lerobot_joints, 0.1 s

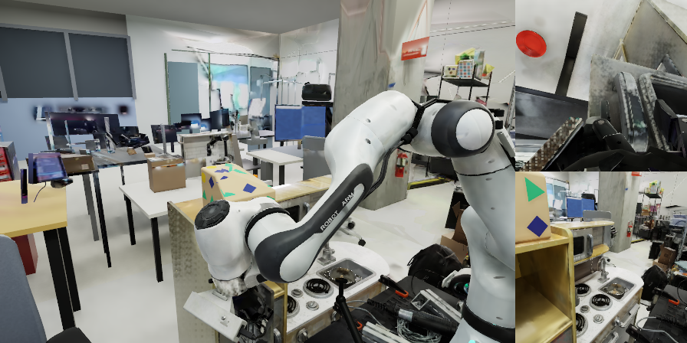R joints 54 27 13 -103 -21 113 147, 287 508 326, 11 -31 -94, 93 36 -1, 48. Camera -202 808 853, 81 -52 -26, -54 -84 0
{"j1.pos": 54.2, "j2.pos": 27.3, "j3.pos": 13.0, "j4.pos": -102.9, "j5.pos": -21.4, "j6.pos": 112.7, "j7.pos": 147.1, "grip.pos": 54}

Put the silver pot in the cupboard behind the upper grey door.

{"j1.pos": 54.6, "j2.pos": 27.1, "j3.pos": 13.2, "j4.pos": -100.9, "j5.pos": -21.1, "j6.pos": 110.6, "j7.pos": 146.9, "grip.pos": 55}
